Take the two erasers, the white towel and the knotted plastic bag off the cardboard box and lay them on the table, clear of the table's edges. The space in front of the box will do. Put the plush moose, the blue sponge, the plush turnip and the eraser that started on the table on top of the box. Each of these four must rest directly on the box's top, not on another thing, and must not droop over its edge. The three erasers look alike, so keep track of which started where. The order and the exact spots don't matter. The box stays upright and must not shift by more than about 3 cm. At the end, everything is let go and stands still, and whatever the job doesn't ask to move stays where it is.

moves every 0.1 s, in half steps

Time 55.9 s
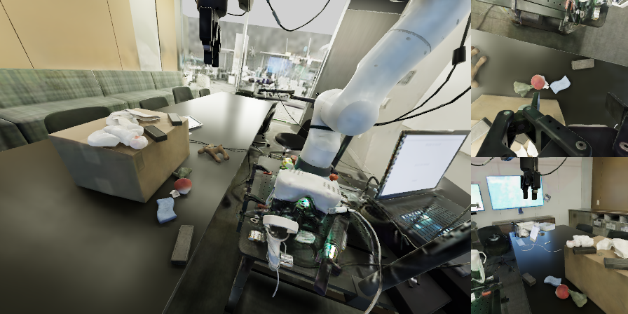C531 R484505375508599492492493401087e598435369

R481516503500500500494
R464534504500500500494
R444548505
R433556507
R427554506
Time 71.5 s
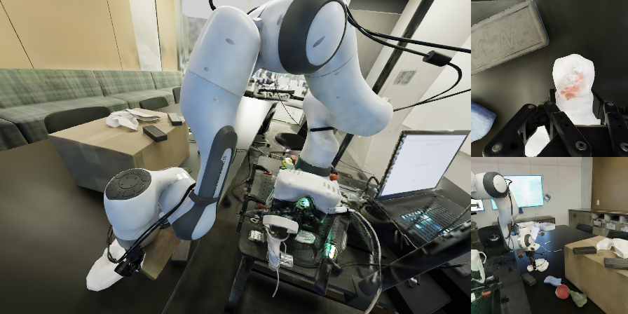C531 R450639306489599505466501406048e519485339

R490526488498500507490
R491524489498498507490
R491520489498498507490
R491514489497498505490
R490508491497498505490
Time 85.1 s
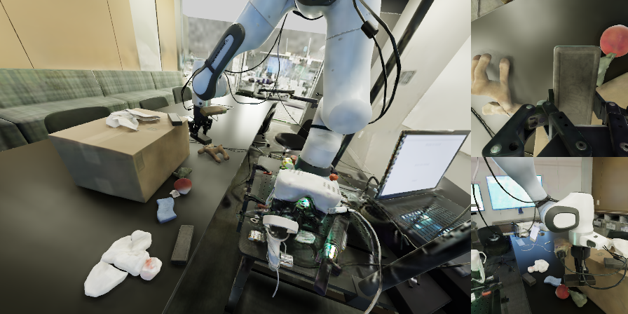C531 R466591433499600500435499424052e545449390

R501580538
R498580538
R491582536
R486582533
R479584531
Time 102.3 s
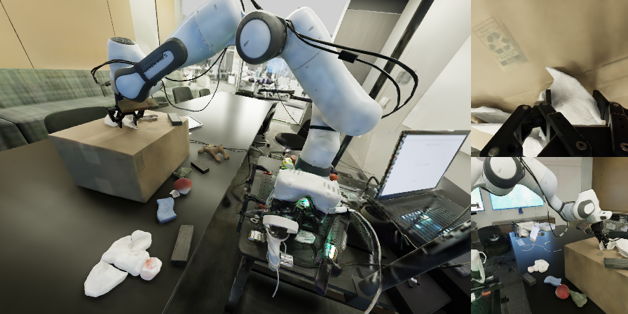C531 R384579417471593521442500419058e514481381

R501504502
R500504503
R500504503
R497460484
R493418464
R492388434
R489370408
R490378394
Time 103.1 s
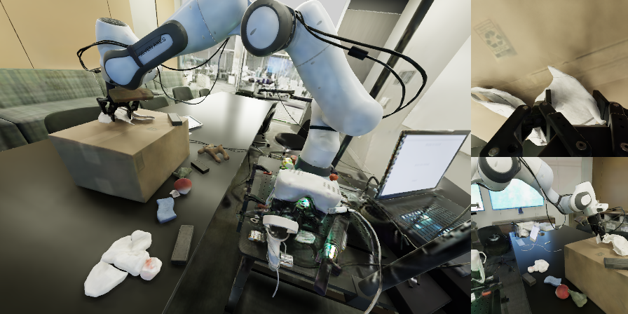C531 R383567408471594520443500418058e516477377

R491394393
R492420403503506500490
R491436414504506502490
R488452442504506502490
R486458446507506502490
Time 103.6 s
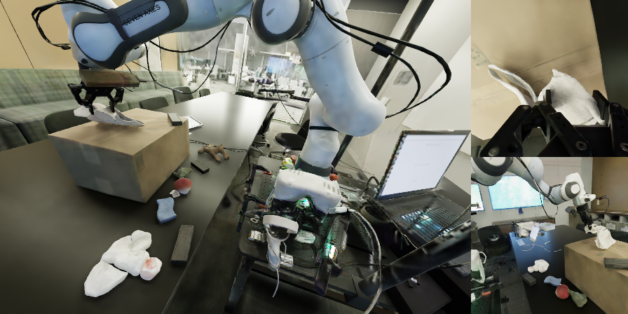C531 R383555388472594517443498418058e519471370

R485458442507506502490
R484462453508506504490
R483466442508506504490
R482470434508506504490
R483474452508506504490
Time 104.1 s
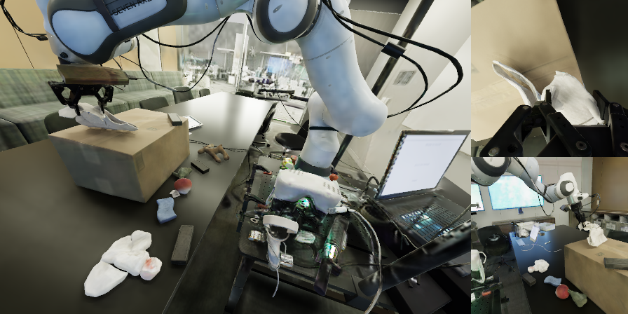C531 R383552375472595517443498418058e520471366

R481482443508506504490
R477490438508506504490
R476492452508506504490
R471504446507506505490
R470516442508506506490
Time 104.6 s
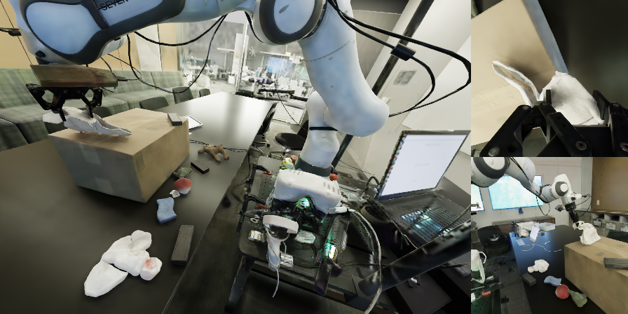C531 R384553364473595517443499418058e520471362

R470514457508506506490
R468524452508506506490
R467532447508506506490
R465524461508504506490
R464534457508504506490
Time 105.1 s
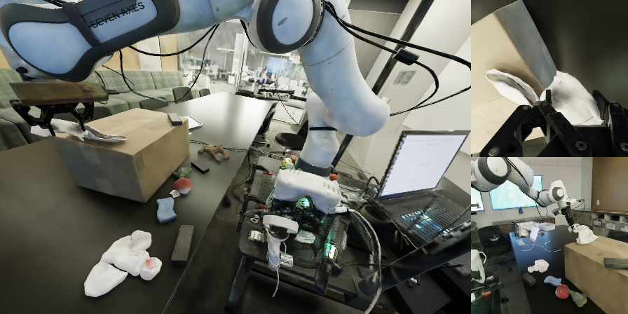C531 R383561353474595518442499418058e518476357

R464542454508504506490
R466530466508504509490
R468540462508504509490
R467546457508504509490
R465534467506504511490
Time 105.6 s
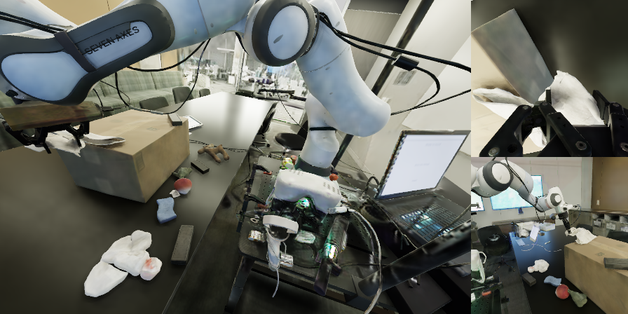C531 R384571345476595518442501419058e516482354

R465544464506504511490
R465552461505504512490
R464540470506504513490
R469548466506504513490
R472554463507504512490
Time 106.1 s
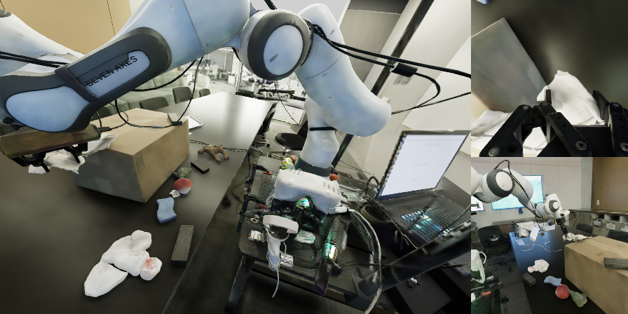C531 R384580339476595519441501419058e514487351

R472540469506502511490
R475546466505502512490
R478554464505502512490
R475540474505504512490
R482548468505504512490
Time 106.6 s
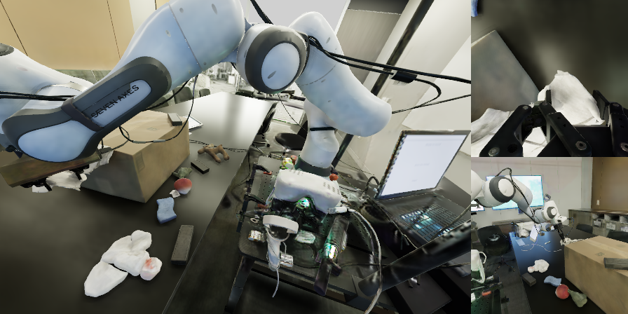C531 R386592333476595519441501419058e513493348

R485554466506502513490
R481540471506502513490
R487548469505502512490
R494556468505502512490
R491540474505502512490
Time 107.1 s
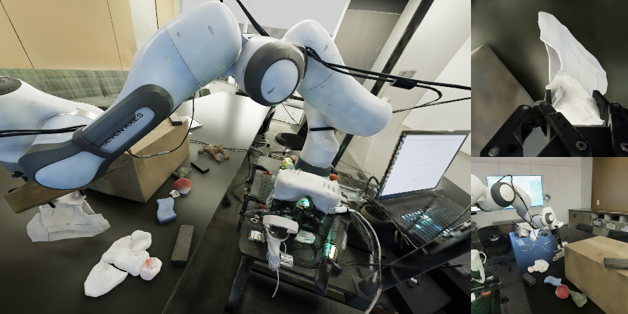C531 R389604327476595519440501420058e513498344

R497548471505502512490
R503554469505502509490
R498540476505502509490
R502548475503500510490
R505556472505500512490
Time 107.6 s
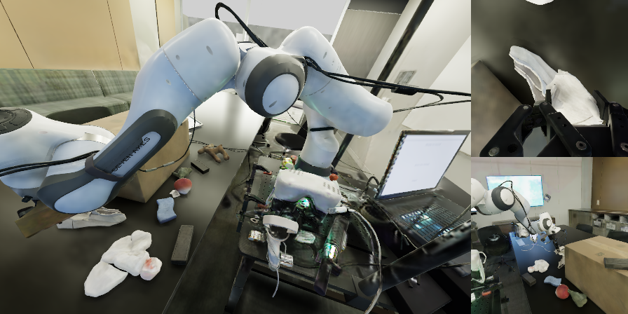C531 R394614322476595520440502420058e513502341

R501544479503500510490
R502550477503502510490
R501548479503502510490
R499546480503500510490
R493532482503500510490
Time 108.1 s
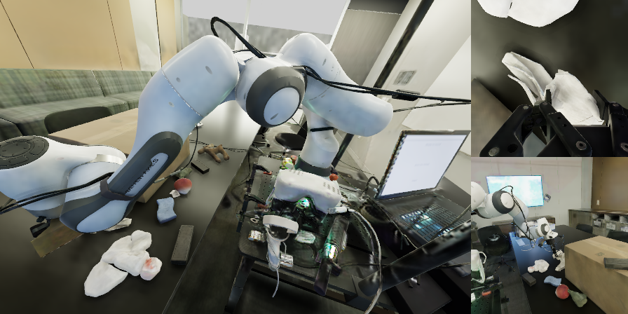C531 R398624319476595520440502420058e513506339

R488528486503500510490
R484526490502500512490
R481524493502500512490
R481524493503500510490
R481522493503500510490
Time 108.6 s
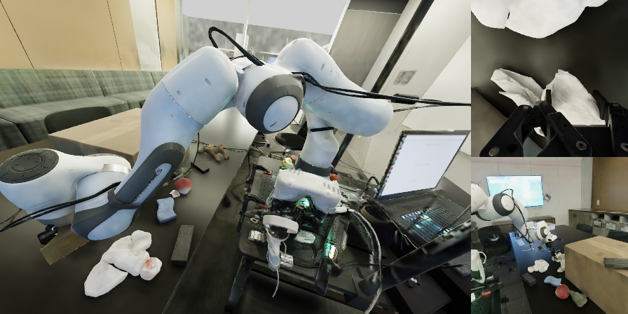C531 R400630319476595520440502420058e513509338

R478520489503500510490
R477518488502500512490
R474518488502500512490
R474514488502500512490
R473508489502500512490
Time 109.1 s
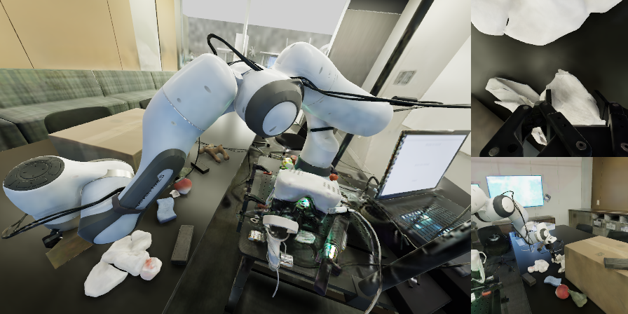C531 R401633318476595520440502420058e513511338

R473504489503500510490
R471500490503500510490
R473500489503500510490
R474500490503502510490
R477500491502500509490
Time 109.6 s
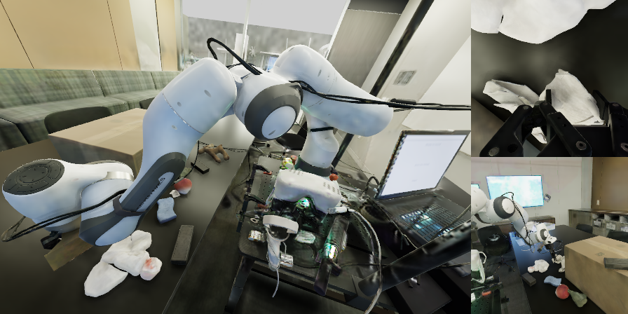C531 R399634318474594522440502420058e513513338

R482500491501500507490
R486498493
R492496496
R496496498
hold
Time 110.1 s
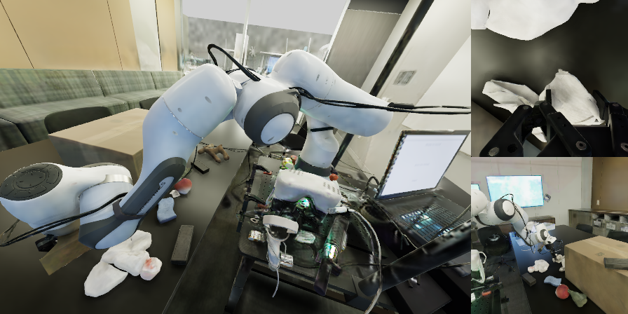C531 R397634317471593522440500420058e513515338

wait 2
R504498502
R504498502
R504500502
R504500502
R504500502
R504500502
R504500502
R504498502
R504498502
hold
R501496502
R501496502
R501496502
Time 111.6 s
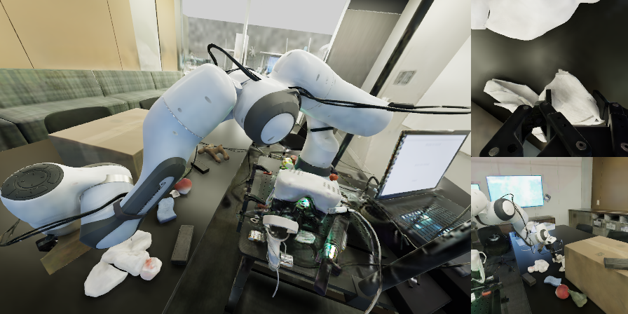C531 R397634317471593522440500420058e513515338

hold
R503498500499500498522
R502500499499500498522
R502500499499500498522
R502502499499500498515
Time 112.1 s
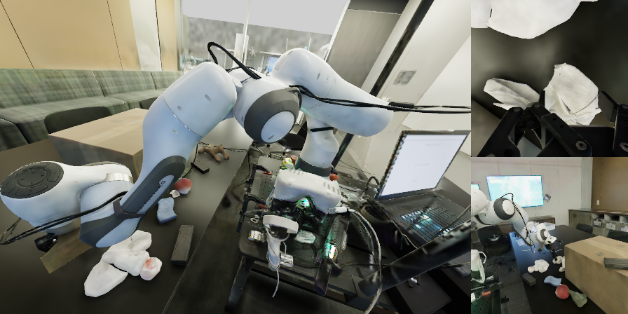C531 R397633318471593522440500420076e513514338

R500502497499500498507
hold
R502502496
hold
hold
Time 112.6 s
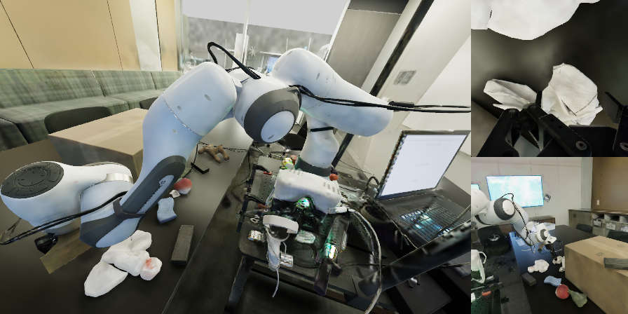C531 R397634317471593521440500420079e513513338

hold
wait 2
R520460493
R540420485
R564402486502500499508
R585398489502500499508
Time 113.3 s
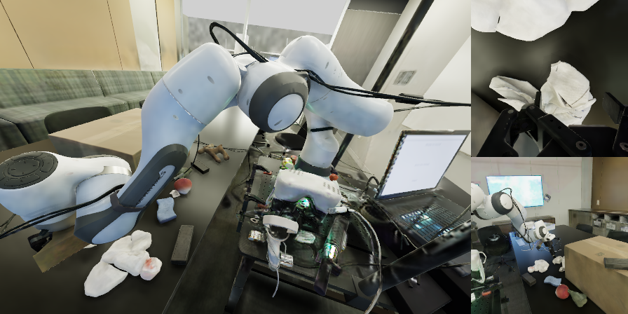C531 R400626314472594520440499420084e515505336

R598416502500508497505
R605434517500516497500
R603454526496528495500
R600464529494536492500
R595472530491542492500
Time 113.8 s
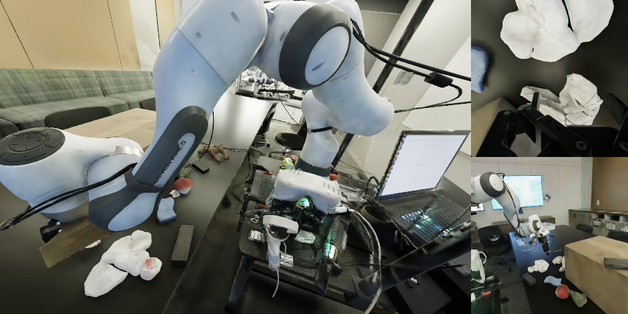C531 R415616314478595521434501425087e521487334

R594478529488546492500
R594482526487548490500
R596484522487548490500
R596486519487548490500
R595488517487548490500
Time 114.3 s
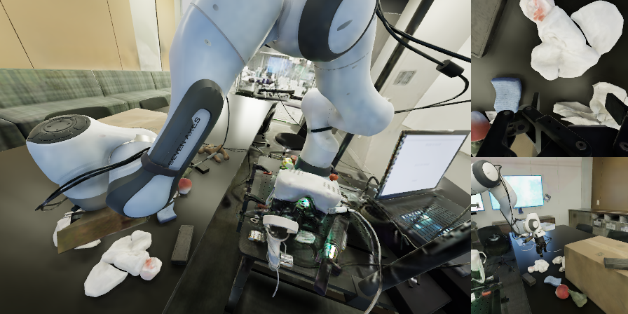C531 R431614317490598516415500447087e526476337

R595492517485548492500
R592494517484548493500
R588496518483550496500
R584498516483550498500
R581502519482550500500
